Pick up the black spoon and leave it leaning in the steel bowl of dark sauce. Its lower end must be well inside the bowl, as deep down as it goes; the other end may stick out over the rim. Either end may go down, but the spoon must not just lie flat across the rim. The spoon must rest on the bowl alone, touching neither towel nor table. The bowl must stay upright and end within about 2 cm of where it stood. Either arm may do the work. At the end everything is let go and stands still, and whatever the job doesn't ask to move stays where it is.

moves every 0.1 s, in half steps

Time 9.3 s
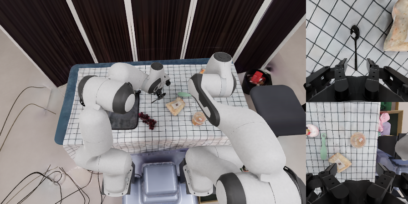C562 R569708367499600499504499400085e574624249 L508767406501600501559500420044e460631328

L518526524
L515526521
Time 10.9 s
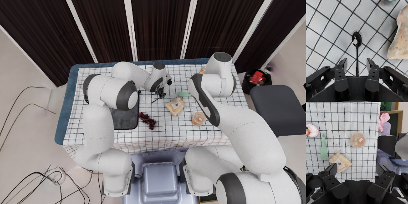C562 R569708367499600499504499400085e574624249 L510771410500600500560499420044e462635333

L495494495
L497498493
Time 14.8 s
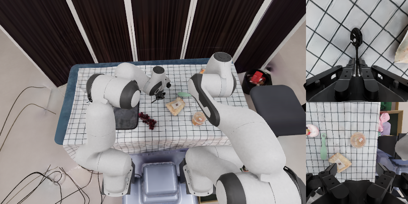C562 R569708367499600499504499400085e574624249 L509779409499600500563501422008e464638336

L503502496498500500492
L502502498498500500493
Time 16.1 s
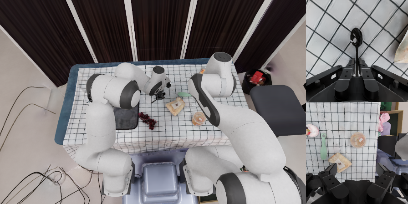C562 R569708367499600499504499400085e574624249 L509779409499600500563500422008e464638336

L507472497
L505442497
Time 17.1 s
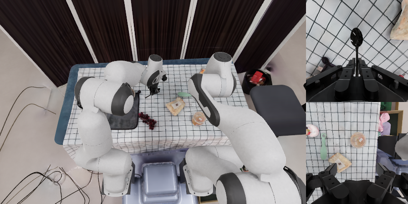C562 R569708367499600499504499400085e574624249 L497759407491599492563499422008e459629325

L431476498497502508493
L421474500496502509493
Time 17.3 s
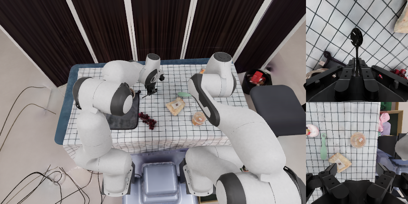C562 R569708367499600499504499400085e574624249 L492758406489599489563498422008e458628324

L413470501496502509493
L427474501498502510493
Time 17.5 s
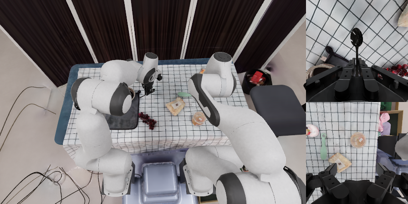C562 R569708367499600499504499400085e574624249 L487757406487598486563497422008e457628324

L416474503498502510493
L406478503498502514493
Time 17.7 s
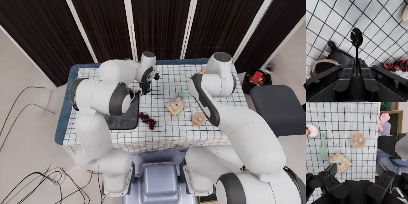C562 R569708367499600499504499400085e574624249 L483756405486598484563496423008e456627323

L420482504500504512493
L409484506499504514493
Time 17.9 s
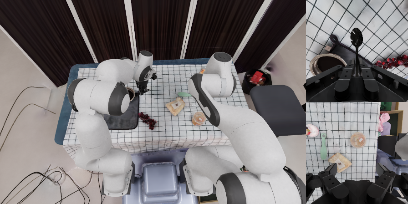C562 R569708367499600499504499400085e574624249 L478755405484597482564496423008e455627323

L401486507499504516493
L415486507499504514493
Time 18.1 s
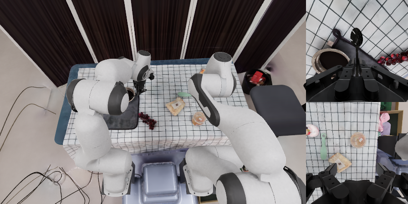C562 R569708367499600499504499400085e574624249 L472755404482596480564496423008e455627323

L407488508499504514493
L401490507499506516493
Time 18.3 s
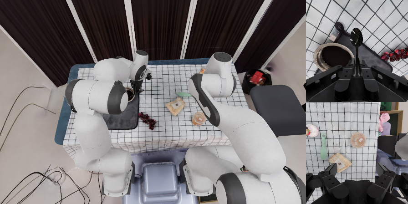C562 R569708367499600499504499400085e574624249 L469755404481596478564496423008e454627323

L417490508499506514493
L415492509499506514493
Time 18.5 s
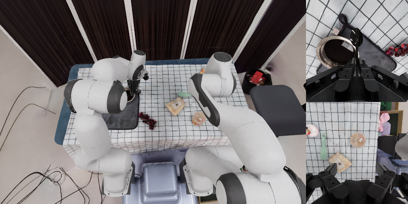C562 R569708367499600499504499400085e574624249 L462755404478595476564496423008e453627323

L417496509499506514493
L419498510499506516493
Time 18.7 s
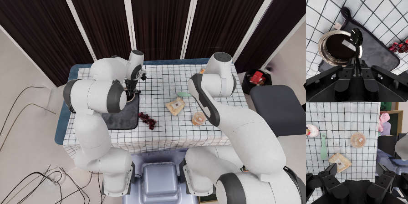C562 R569708367499600499504499400085e574624249 L458755403476594475564496423008e452627323

L435498511500504512493
L441504512500504510493
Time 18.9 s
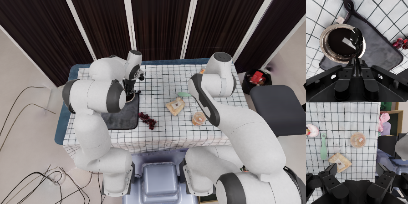C562 R569708367499600499504499400085e574624249 L454755403474593474564496423008e452627323

L447506513500506510493
L447508515502506511493
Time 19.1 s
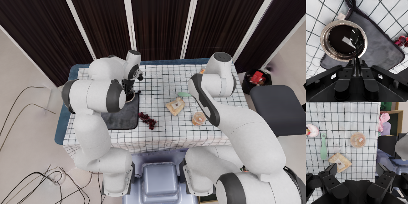C562 R569708367499600499504499400085e574624249 L452755403473592473564496423008e451627323

L450510516502506511493
L452512516502504511493
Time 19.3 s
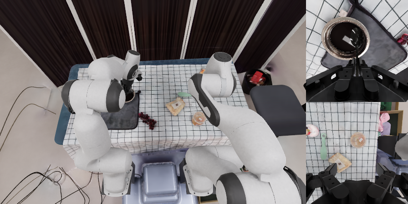C562 R569708367499600499504499400085e574624249 L450755402472592473564497423008e451627324

L455512514500504510493
L457512515500504510493
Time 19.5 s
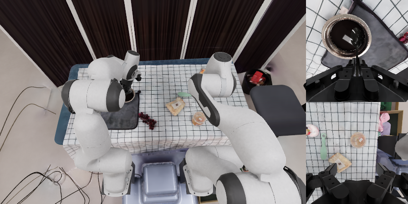C562 R569708367499600499504499400085e574624249 L448756402471592472564497423008e451627324

L456512517501506508493
L462510520503506509493
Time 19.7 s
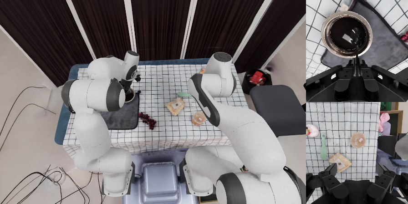C562 R569708367499600499504499400085e574624249 L447756402471591471564496423008e451627324

L466508520503506509493
L470506521503506507493
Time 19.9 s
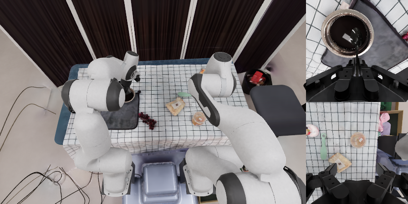C562 R569708367499600499504499400085e574624249 L446757402470591471564496423008e451628325

L474504522503506507493
L474504522505504507493
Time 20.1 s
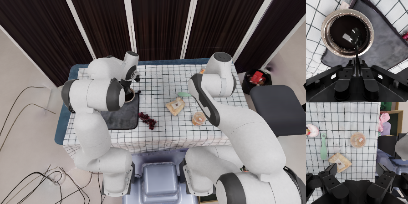C562 R569708367499600499504499400085e574624249 L446757402470591471564496423008e451628325

L476504522505504507493
L480504521503502505493
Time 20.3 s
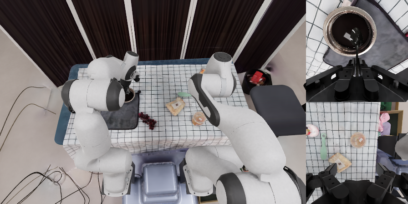C562 R569708367499600499504499400085e574624249 L444757402468590472563498422008e450628325

L489504518
L496504513
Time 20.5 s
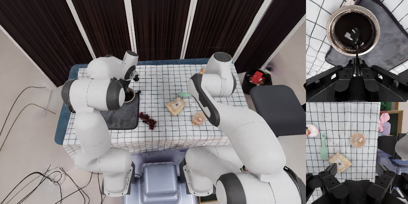C562 R569708367499600499504499400085e574624249 L443757404467590472562499422008e450628326

L501504508
hold
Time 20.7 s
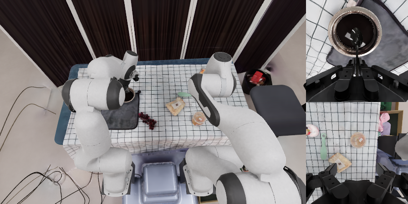C562 R569708367499600499504499400085e574624249 L443757404467590473562499422008e450629326

hold
hold
